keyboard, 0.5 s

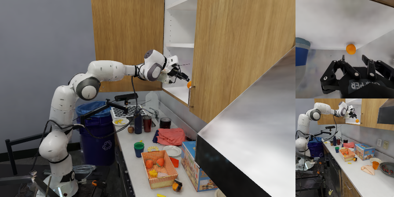R 255 245 1248, 74 52 43, -49 -3 87, 70. Camera 841, 0 29 96, 100 0 0

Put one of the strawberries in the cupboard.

> a103 f41 s65 k1 e6 j10 x9
